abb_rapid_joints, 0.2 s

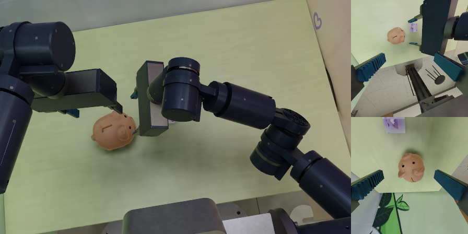R joints 155 -116 35 64 50 -94 -12, 383 48 161, 4 39 -92, -100 9 0, 92. L joints 124 -110 -100 -66 154 76 -5, 343 118 360, -4 -25 -97, -14 -96 26, 92. Camera 70 -3 1178, 27 -5 -96, -16 -99 0
T_ROB_R: MoveAbsJ [155.0,-116.5,34.8,64.2,49.9,-93.6,-11.6], vmax, fine, tool0;
T_ROB_R: g_MoveTo 92.0;
T_ROB_L: MoveAbsJ [123.9,-110.2,-99.6,-65.6,153.6,75.5,-5.1], vmax, fine, tool0;
T_ROB_L: g_MoveTo 91.5;

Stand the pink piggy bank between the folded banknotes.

T_ROB_R: MoveAbsJ [154.4,-116.4,33.7,65.1,49.0,-93.1,-11.9], vmax, fine, tool0;
T_ROB_L: MoveAbsJ [124.1,-110.1,-99.6,-66.0,153.4,75.1,-4.8], vmax, fine, tool0;
T_ROB_L: g_MoveTo 91.9;
